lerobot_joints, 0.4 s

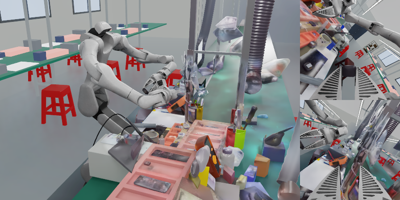R joints 0 -57 -98 -65 66 49 68, 523 -76 281, 1 97 -23, 90 9 42, 54. L joints 56 61 21 -114 -70 60 -60, 309 13 248, -22 -94 -27, -65 -6 76, 39. Camera 964 -1731 859, -32 88 -34, 94 34 0
{"right_j1.pos": -0.3, "right_j2.pos": -56.8, "right_j3.pos": -98.5, "right_j4.pos": -65.3, "right_j5.pos": 65.7, "right_j6.pos": 48.8, "right_j7.pos": 67.6, "right_grip.pos": 45, "left_j1.pos": 55.9, "left_j2.pos": 60.9, "left_j3.pos": 21.1, "left_j4.pos": -113.5, "left_j5.pos": -70.4, "left_j6.pos": 59.8, "left_j7.pos": -59.7, "left_grip.pos": 33}

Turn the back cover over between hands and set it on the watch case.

{"right_j1.pos": -0.4, "right_j2.pos": -57.4, "right_j3.pos": -98.7, "right_j4.pos": -62.5, "right_j5.pos": 63.9, "right_j6.pos": 47.2, "right_j7.pos": 63.3, "right_grip.pos": 46, "left_j1.pos": 32.0, "left_j2.pos": 53.7, "left_j3.pos": 43.7, "left_j4.pos": -121.7, "left_j5.pos": -49.9, "left_j6.pos": 66.8, "left_j7.pos": -58.0, "left_grip.pos": 25}
